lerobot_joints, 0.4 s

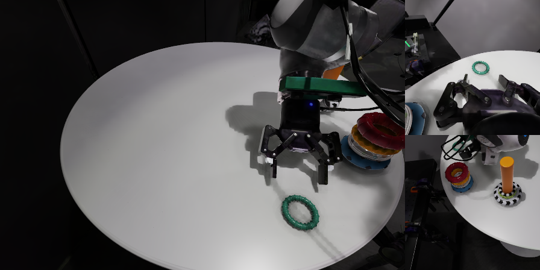R joints 13 41 2 -108 40 98 25, 384 267 23, -72 48 -50, 56 83 -1, 88. Camera 282 515 359, 63 -28 -72, -42 -91 -1
{"j1.pos": 12.9, "j2.pos": 40.6, "j3.pos": 1.6, "j4.pos": -107.6, "j5.pos": 39.8, "j6.pos": 97.7, "j7.pos": 24.9, "grip.pos": 100}

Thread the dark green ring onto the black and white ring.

{"j1.pos": 14.3, "j2.pos": 39.4, "j3.pos": 2.1, "j4.pos": -110.6, "j5.pos": 41.3, "j6.pos": 99.7, "j7.pos": 24.5, "grip.pos": 100}
